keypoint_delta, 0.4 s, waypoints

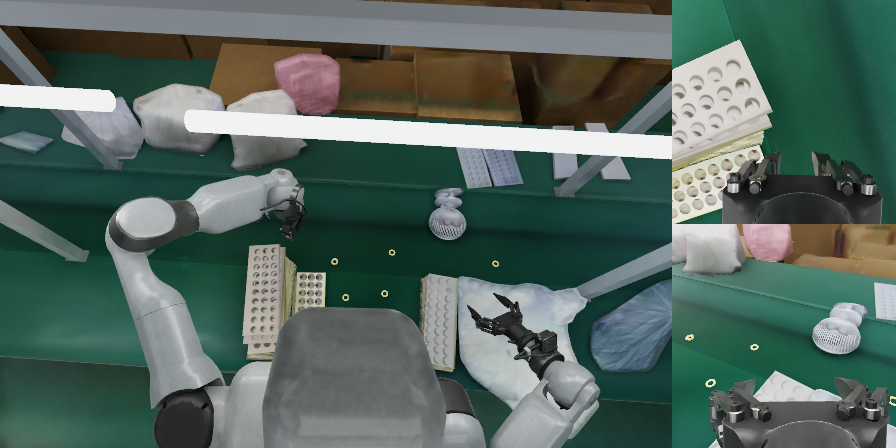R 429 1057 263, -33 57 75, 92 1 39, 89. L -127 1102 491, 0 100 -1, 36 0 93, 37. Camera 1280, 1 90 43, 100 -1 0

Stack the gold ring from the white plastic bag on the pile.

L432421515502500506498500498
